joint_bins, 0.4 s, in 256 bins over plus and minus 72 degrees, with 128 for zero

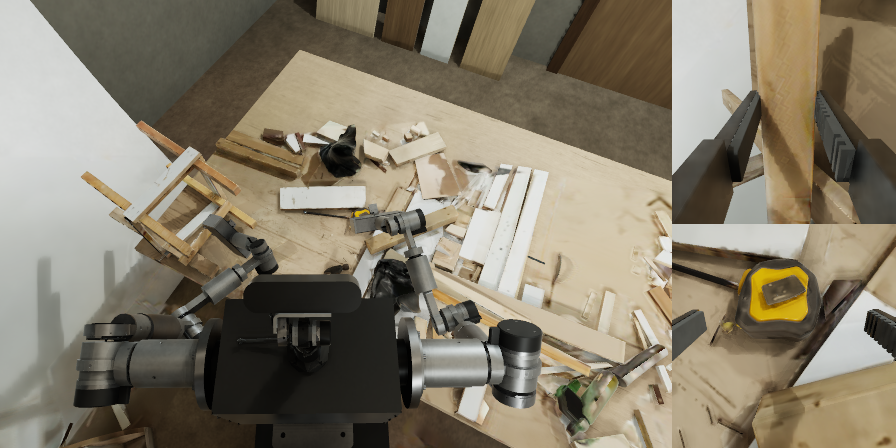R joints 131 -93 -107 -69 5 74 7, 563 -165 101, 56 11 -82, 19 -98 0, 92. L joints -105 -98 137 -67 48 94 -16, 525 378 89, 48 67 -57, -26 -51 -82, 29. Camera -144 -38 1314, 49 -1 -87, -1 -100 1

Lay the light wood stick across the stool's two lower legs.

128 128 128 128 128 128 128 255 125 130 125 132 126 123 127 0
